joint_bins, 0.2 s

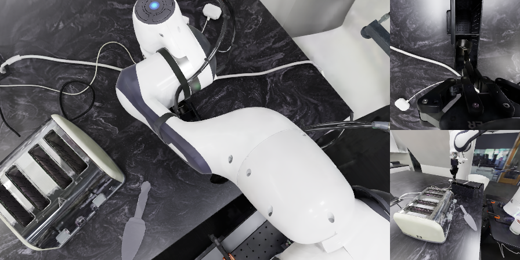R joints -1 14 -7 -107 1 121 3, 607 -78 181, -1 -1 -100, 21 98 -1, 17. Camera 325 83 1029, 17 -15 -97, -65 -76 0

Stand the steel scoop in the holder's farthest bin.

128 131 128 125 129 134 127 0
